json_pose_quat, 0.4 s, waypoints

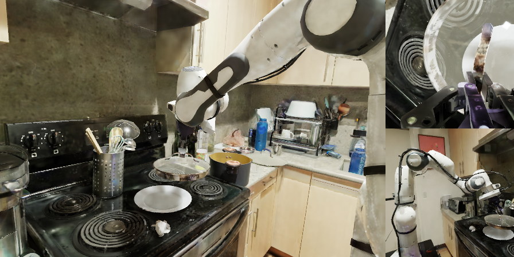R 613 -214 194, 28 -30 -91, -46 79 -40, 14. Camera 86 464 441, 57 -80 -17, -81 -59 6
{"arm": {"position": [0.613, -0.214, 0.194], "rotation": [0.099, -0.266, 0.941, -0.185], "gripper": 0.014}}

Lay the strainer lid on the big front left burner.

{"arm": {"position": [0.627, -0.052, 0.183], "rotation": [0.104, -0.258, 0.942, -0.188], "gripper": 0.000}}
